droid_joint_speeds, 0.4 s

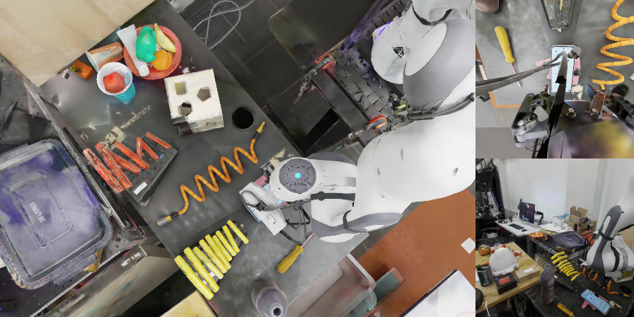R joints 35 46 -14 -131 65 170 138, 436 75 96, 0 0 -100, 2 -100 0, 84. Camera 584 72 1186, -10 -12 -99, -78 62 0

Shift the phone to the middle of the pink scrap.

[-0.02, 0.00, 0.02, 0.00, 0.00, 0.01, 0.00, 0.00]
